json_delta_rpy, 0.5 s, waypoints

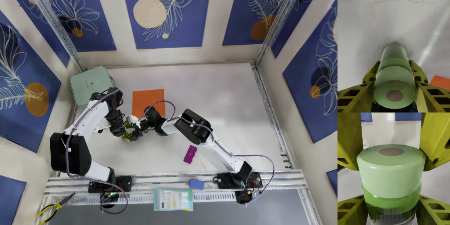R 246 257 46, -33 94 -7, 94 33 -2, 50. L 247 259 99, -1 0 -100, 95 32 -1, 45. Camera -161 -7 925, 51 2 -86, -2 -100 -4

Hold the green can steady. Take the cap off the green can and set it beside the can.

{"right": {"position": {"x": -4.8, "y": -5.5, "z": -29.0}, "rotation": {"roll": -4.8, "pitch": 3.7, "yaw": 0.0}, "grip": 0.09}, "left": {"position": {"x": 0.6, "y": -0.4, "z": 47.2}, "rotation": {"roll": -0.2, "pitch": -0.3, "yaw": 0.0}, "grip": 0.00}}
